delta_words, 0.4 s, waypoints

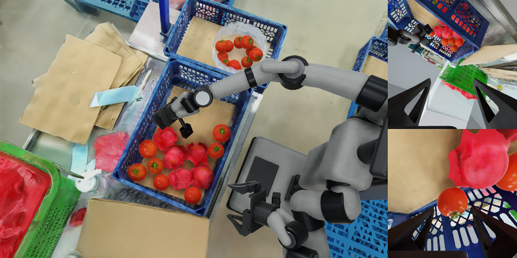R -122 1146 351, -48 87 13, -67 -27 -69, 80. L 104 897 21, -72 63 30, -1 43 -90, 89. Camera 1448, 0 97 25, 100 0 0

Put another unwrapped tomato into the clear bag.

R left 12 down 24 tipaway 0 open 1
